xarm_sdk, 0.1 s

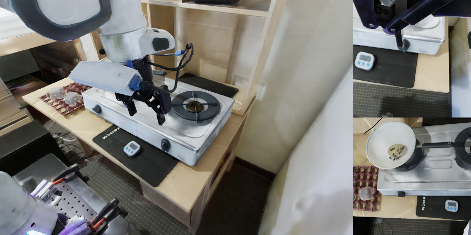R 335 -203 323, 4 -8 -100, 11 -99 9, 88. Camera 101 -466 624, 61 44 -65, 58 -81 -1
arm.set_servo_cartesian([335.5, -202.7, 322.7, 175.1, -1.9, 6.3])
arm.set_gripper_position(850)

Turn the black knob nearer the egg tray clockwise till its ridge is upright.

arm.set_servo_cartesian([338.9, -196.0, 315.4, 171.9, 0.3, 7.3])
arm.set_gripper_position(460)
